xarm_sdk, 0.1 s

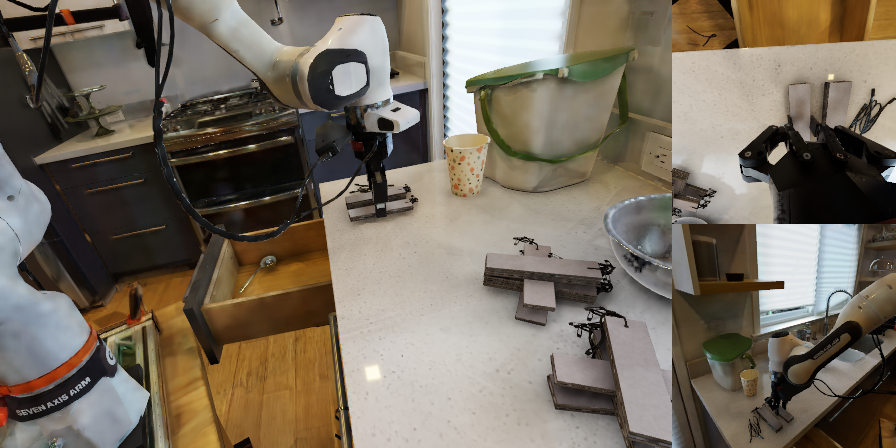R 579 55 16, 0 0 -100, 45 90 0, 35. Camera 241 -516 369, 33 80 -49, 87 -46 -17
arm.set_servo_cartesian([578.5, 54.7, 16.3, 180.0, -0.3, 153.6])
arm.set_gripper_position(339)

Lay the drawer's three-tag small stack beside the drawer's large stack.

arm.set_servo_cartesian([581.0, 54.5, 15.2, 179.9, 0.2, 153.6])
arm.set_gripper_position(0)
